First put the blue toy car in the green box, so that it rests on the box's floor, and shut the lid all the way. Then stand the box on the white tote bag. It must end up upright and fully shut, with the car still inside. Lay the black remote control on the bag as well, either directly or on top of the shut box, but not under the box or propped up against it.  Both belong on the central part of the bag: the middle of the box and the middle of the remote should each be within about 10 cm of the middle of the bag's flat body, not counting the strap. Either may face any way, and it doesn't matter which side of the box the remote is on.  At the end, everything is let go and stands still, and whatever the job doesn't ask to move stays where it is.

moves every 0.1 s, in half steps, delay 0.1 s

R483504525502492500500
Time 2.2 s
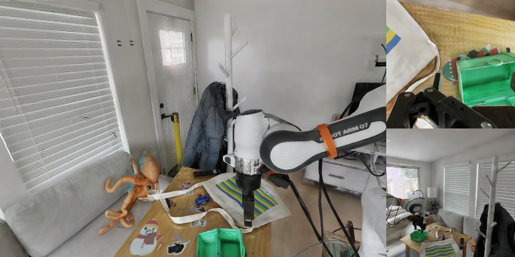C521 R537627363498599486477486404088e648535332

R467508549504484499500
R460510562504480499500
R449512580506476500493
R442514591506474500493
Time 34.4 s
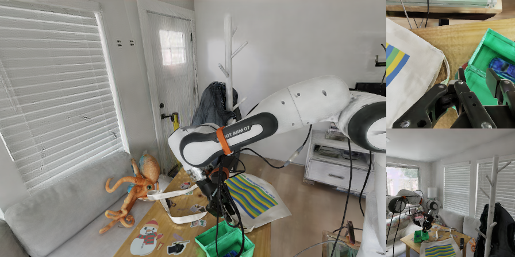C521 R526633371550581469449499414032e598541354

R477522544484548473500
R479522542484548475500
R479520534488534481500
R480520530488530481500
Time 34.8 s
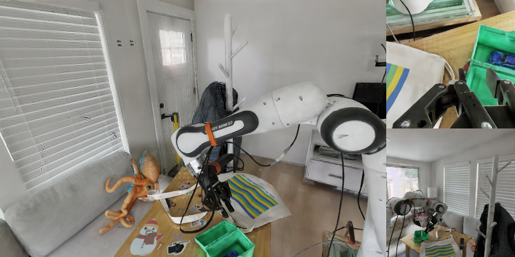C521 R525634375548572451430498428032e592545361

R483518527490528483500
R483518527490528483500
R485520525491524485500
R487520528491524485500
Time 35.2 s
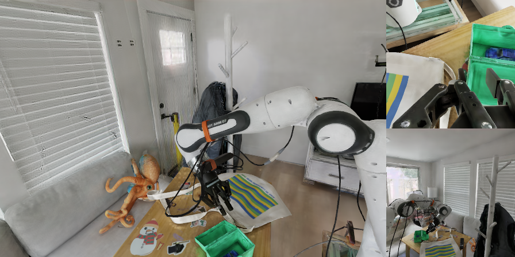C521 R524634378545566440421498438032e590549366

R487520528489524485500
R487520528489524485500
R488522524493518488500
R487522519496512491500
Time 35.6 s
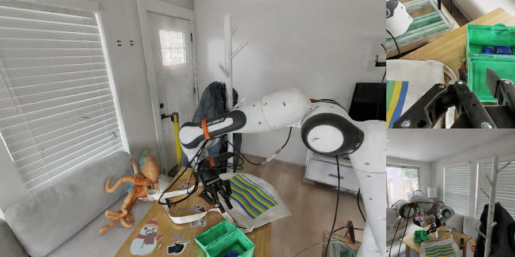C521 R524634380541561432415497447032e589551369

R488520514500506492500
R489516510502504492500
R489516510502502492500
R489516510502502492500
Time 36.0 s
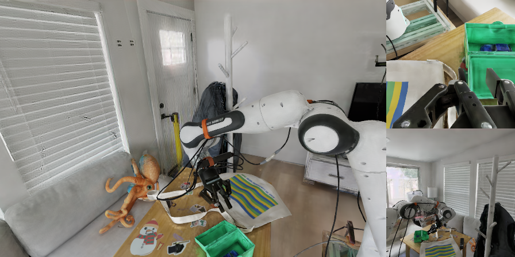C521 R524635381539559430413498450032e588552371

R492516508501502494500
R494516507
R497510503
hold
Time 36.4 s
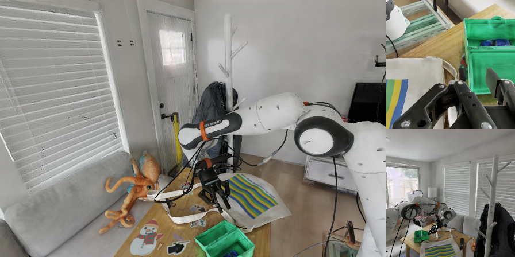C521 R523637382540559429413500451032e586554372

hold
R500494498
R502494499
R502496499
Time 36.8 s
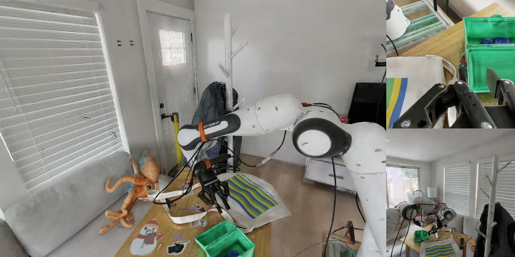C521 R522637382540558430413501451032e585554372

R502498499
R502498499
R502498499
R502498499
R502498499
R504498499
R504498499
R505500497
R505500497
R505502497
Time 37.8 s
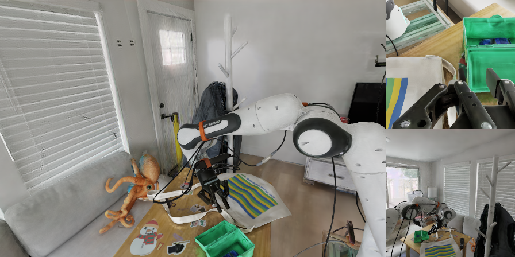C521 R522637382540559430413500451032e586554372

R502502499
hold
hold
hold
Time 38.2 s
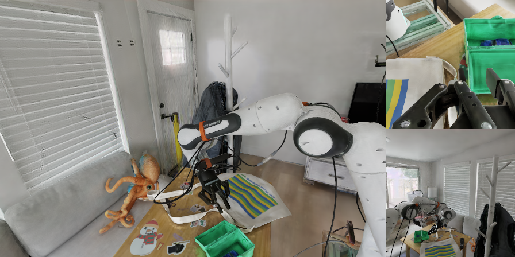C521 R523637382540558429413501451032e586554372

hold
R503516495491500496500
R507532489480502489500
R511544482471502484500
R511552480466500481500
R511552482469500484500
R506546485472498487500
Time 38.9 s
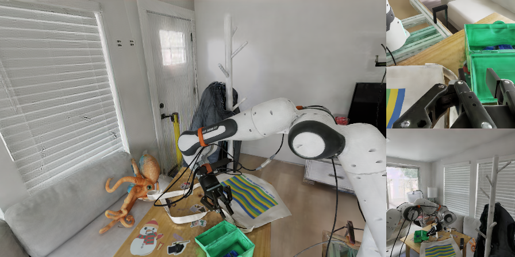C521 R525641378543548423412501452032e584557374

R503536488479498493500
R501528490486496497500
R497516495492496500500
R494508499494496500500
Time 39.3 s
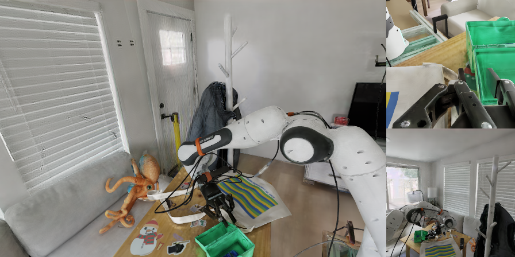C521 R527647375544539419412502452032e580562377

R494504500496498501468
R494502500496498501468
R496504501496498501471
R496504501496498501480
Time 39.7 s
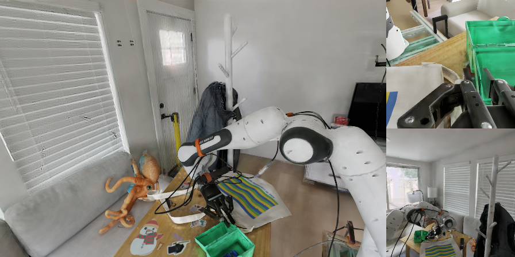C521 R527647375545539419412502452016e580562377

R495504503496498501489
R495504503496498501494
R497504505498498501494
R497502505498498501494
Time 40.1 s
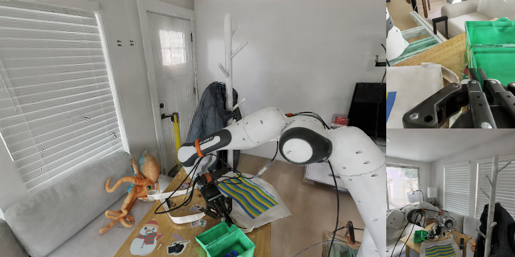C521 R527647375545537419412501452006e580563377

R497502503
R497502503
R497502503
hold
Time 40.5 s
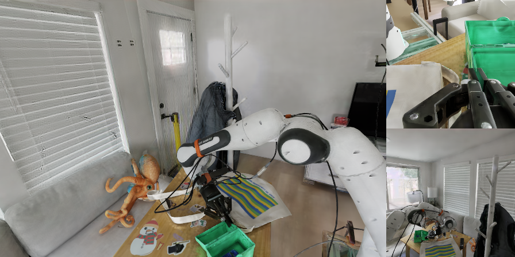C521 R527648375545536419413500451006e579564378

R497496503513500505494
R499492504522500512494
R499488504533500517494
R503482503540500520494
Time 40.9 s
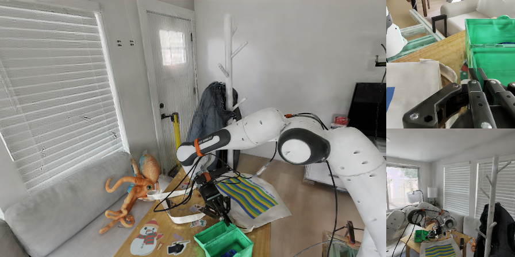C521 R525648376544540419412499452006e580562377

R513480497546498522494
R520478493547498520494
R527478490547498520494
R531480491545500518494
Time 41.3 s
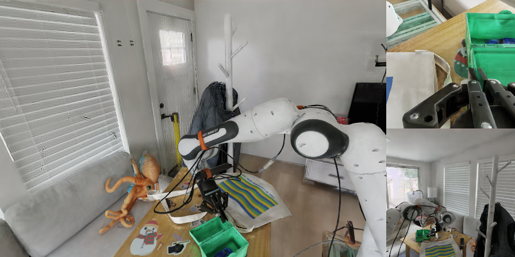C521 R522645378538558428412498452006e585554372

R533486490532500512494
R535492490521500505494
R535498492514502501494
R530506497511502499494
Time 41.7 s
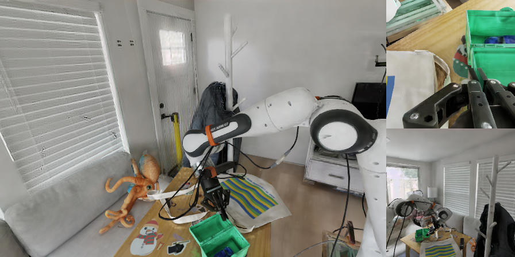C521 R522642377534569436413497451006e592547365

R527506499509502498494
R525504498509502498494
R523500498507500498494
R518498494507500498494
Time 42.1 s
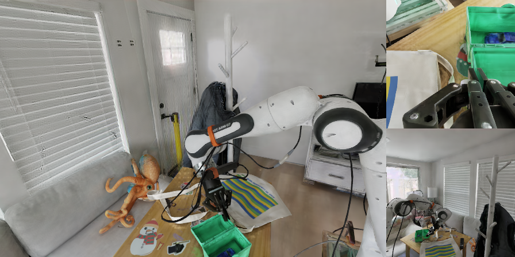C521 R524643377533571438413498451006e593546364

R512498495
R505500497
hold
R498504501
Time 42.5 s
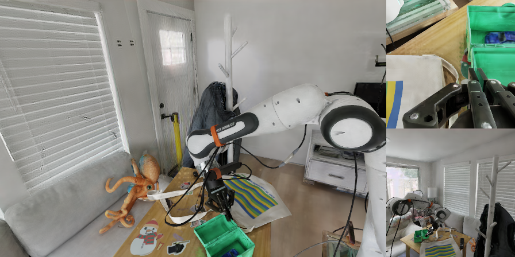C521 R526643376534572440413500451006e595544362

R497504503
R495502503
R495502503
R495502503
R495502503
R495502503
R495502503
R495502503
R495500503
R496498501
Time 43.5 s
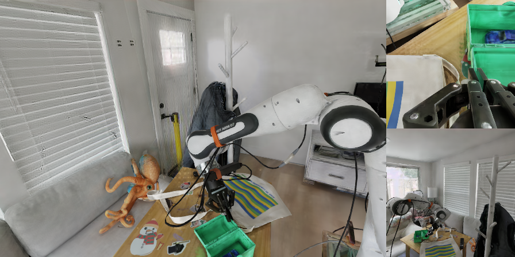C521 R526643376534572440413501451006e595544362

R498498501
hold
hold
hold
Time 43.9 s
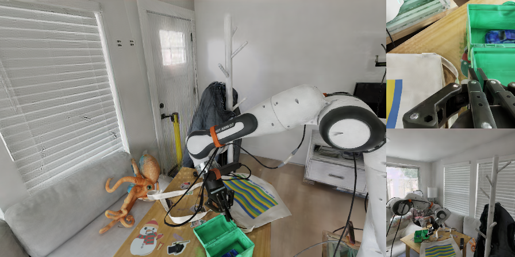C521 R525643377534572440413500451006e595544362

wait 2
R502492499513500507494
R502484499525500515494
R503478497540500522494
R509474490549500527494
R517470482552500530494
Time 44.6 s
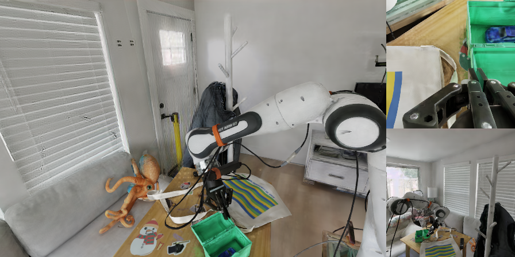C521 R523643379530580448413501451006e598542359

R524472479552502532494
R528476478552502532494
R532480479552502532494
R532484479552502532494
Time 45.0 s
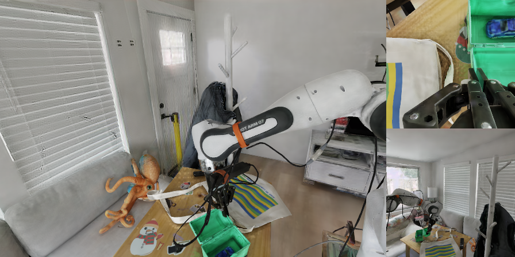C521 R522638378518593469413501451006e612535349

R532484479552500532494
R534486480552500532494
R534488480552500532494
R536490480552500532494
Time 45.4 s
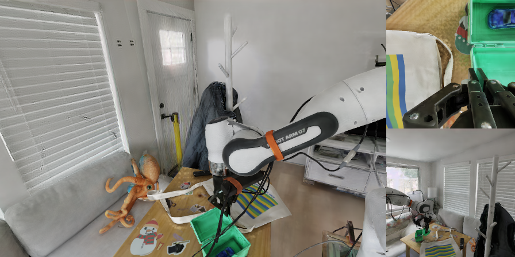C521 R523635376505600493413501451006e626533339

R536490480552500532494
R536492478552500532494
R536492480552500532494
R537492483552500532494
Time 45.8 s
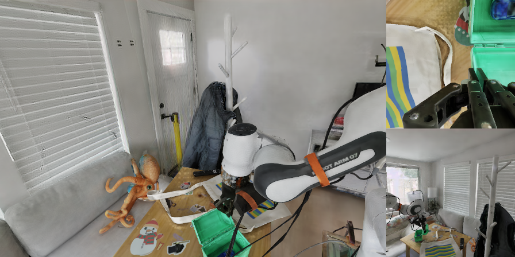C521 R524633374491598518413501452006e640534329

R536494486552500532494
R537494493552500532494
R538494497552500532494
R537496499554500532494
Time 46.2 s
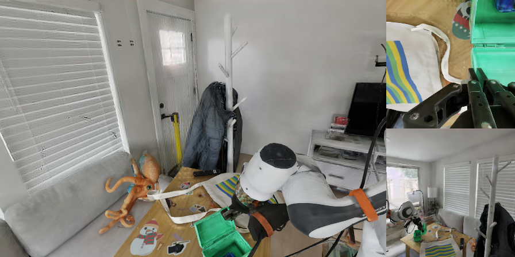C521 R525631369478589540413501452006e650538319

R537496501554500532494
R537496501554500530494
R536496505556500531494
R535496507556502531494
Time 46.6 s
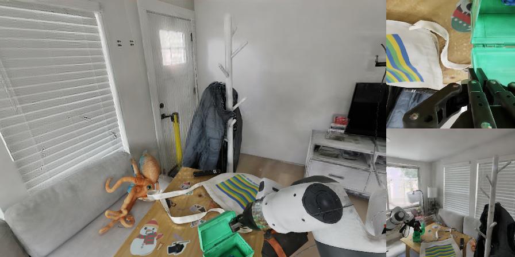C521 R527631365467573559413500451006e658546305

R534494511556502533494
R532494514556502533494
R531494516556500533494
R529498516556500531494e538642398
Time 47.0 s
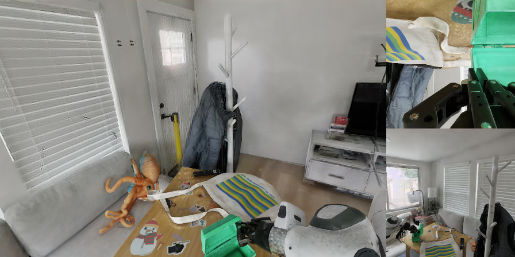C521 R529631362458551575413500451006e664559290

R529500518556500531494e535644412
R526500519553500528494
R526502521549502527494
R522500526535502517519
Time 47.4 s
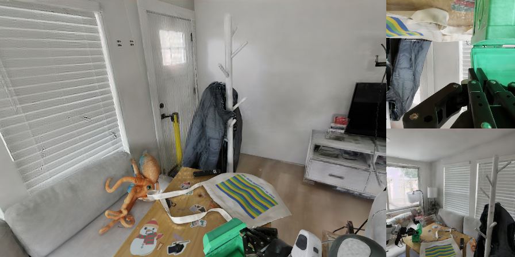C521 R531632359452524584413499450006e668575279

R517500529522504510519
R514498533512504503518
R513496532506506501509
R511496532506504501500
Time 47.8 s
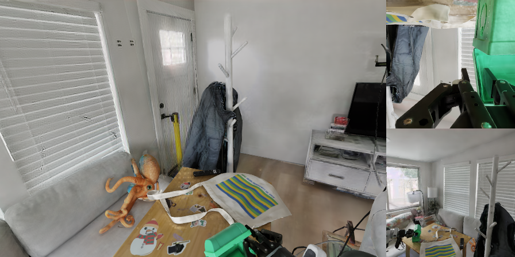C521 R532632359450513586414499450025e670584275

R511496530506504501500
R508496525506504501500
R504494517
R502496509
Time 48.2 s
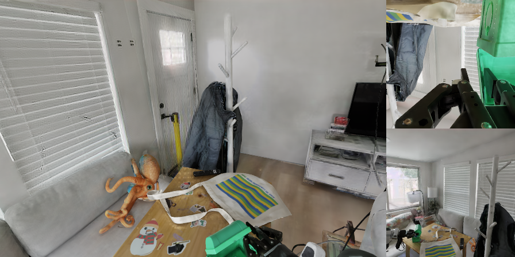C521 R533632362452511587412500452026e670585274

hold
hold
R497502497
R508512475485498492500
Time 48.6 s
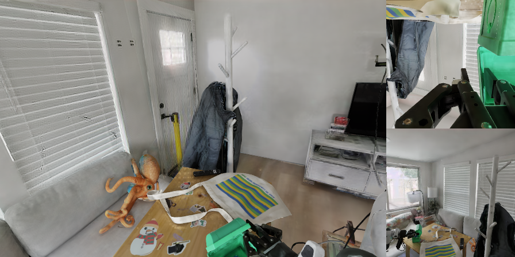C521 R534631363452510587412500452026e670586274

R521520456473498485500
R536526433460498478500
R554538417448500468500
R560536418446498462500e569356676
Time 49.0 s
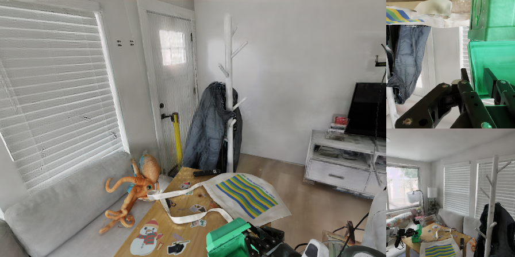C521 R534630358450517585413496450026e674581280

R558534424445492457500
R542524447452482455508
R527516468457472456508
R514508485465464458511
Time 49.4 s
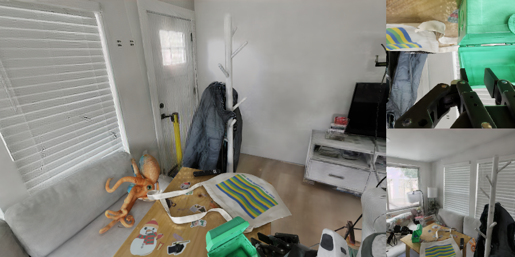C521 R539628347448542574417495445031e685567303

R506504491469458459505e500412731
R502510492471454458509e491428723
R499518489472452456505e488452695
R496520493476450455510
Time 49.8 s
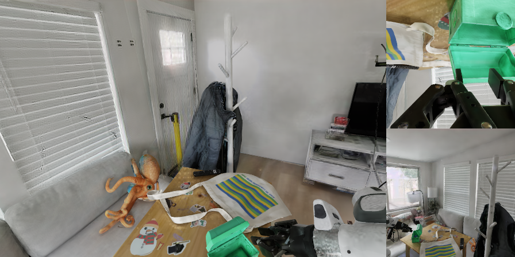C521 R538624346442559556428495431041e689559327

R493518496482452458505
R487514501487450462509
R483512502487448462500
R482518499487448462509
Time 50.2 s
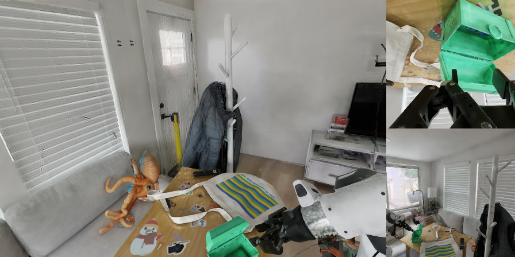C521 R536623346442573536445497417051e688557346

R480524497487448460500
R479528493488448458507
R479532495491446454500e414458594
R478534497493446453509e405454590
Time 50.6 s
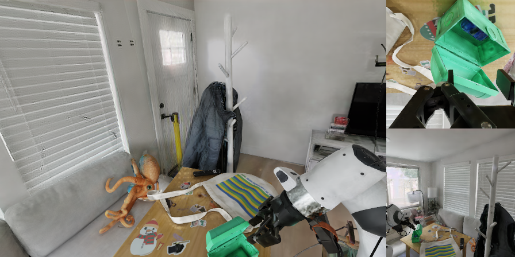C521 R533622347444581518466498406060e685556357

R478534497494446451505
R478532499496448451508
R478532499500448451500
R479530501502446451507
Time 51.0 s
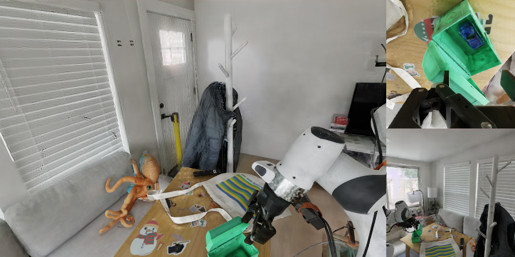C521 R530623348455589504489499401069e675552368

R479532501504446452500
R479532501506446452509
R479532501508446452500
R486530499506460460500
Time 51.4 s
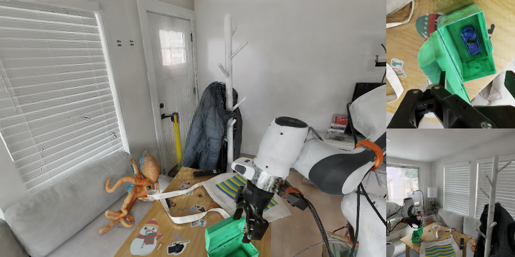C521 R526623349470595496513500401078e664548374

R486528499507464465500
R490526499509464465500
R494524500508464467500
R492522500509462465508
